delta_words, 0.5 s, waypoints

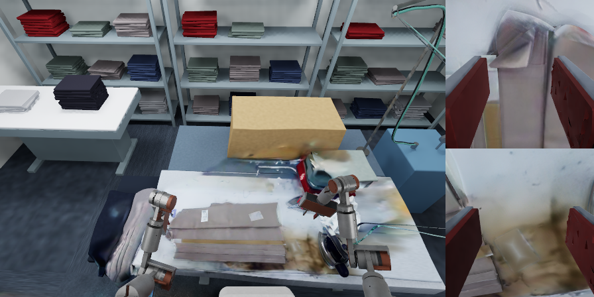R 439 1117 588, -7 99 9, 93 10 -34, 47. L -309 1192 558, 0 100 0, 2 0 100, 33. Camera 1291, -1 72 69, 100 1 0

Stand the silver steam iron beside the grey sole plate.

R right 99 down 1 near 87 tipnear 2 ccw 31 tipright 5 close 1 L right 0 tipaway 0 close 1
